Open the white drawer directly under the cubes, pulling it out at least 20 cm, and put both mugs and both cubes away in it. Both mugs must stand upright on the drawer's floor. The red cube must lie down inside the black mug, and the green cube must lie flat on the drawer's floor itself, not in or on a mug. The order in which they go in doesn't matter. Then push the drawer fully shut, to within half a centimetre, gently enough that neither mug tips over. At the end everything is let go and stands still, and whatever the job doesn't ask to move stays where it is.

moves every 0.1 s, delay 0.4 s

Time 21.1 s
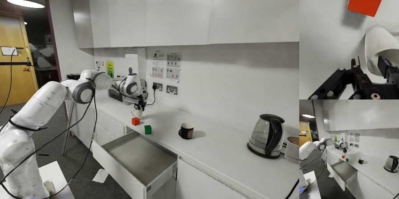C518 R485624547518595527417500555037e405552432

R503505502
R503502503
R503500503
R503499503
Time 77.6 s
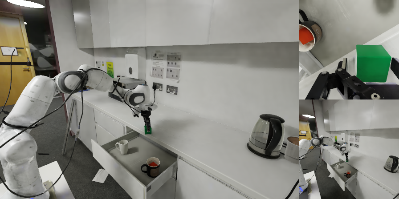C518 R499642491509600501478501598076e402539423

R501501500500500499460
R501501500500500499460
R501500500500500500460
R501500500500500500460
R501500500500500500460
R501500500500500500460
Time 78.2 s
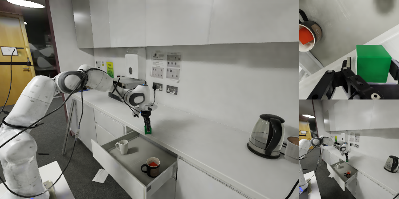C518 R499642491509600501478501598063e402539423

R501500500500500500460
hold
hold
hold
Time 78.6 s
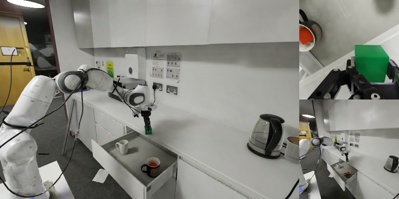C518 R499642491509600502478501598051e402539423

hold
R490488492
R480476485
R469483476
R461492470499501499490
R457503465
R463507470
R467516473
R470522475499503499490
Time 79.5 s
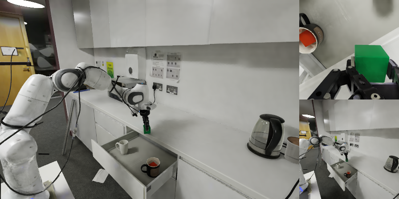C518 R497640490509600502479500598051e400536421

R471529475499503498490
R476523480499503498490
R479526484499503498490
R481529487499503499490
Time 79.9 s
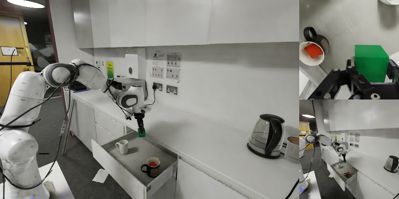C518 R487644481508600502478500597051e395529416

R482534487500503499490
R486529491500503499490
R489534495500503499490
R492538497500503499490
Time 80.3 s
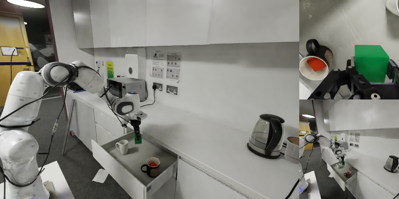C518 R481654476509600502479500598051e393528415

R493544498500504499490
R495538499500504499490
R497539500501503500490
R499537502501503500490
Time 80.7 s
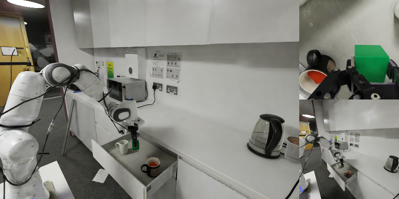C518 R477663472509600501479501598051e394530417

R500535502501503500490
R501532502
R502525504
R504520506
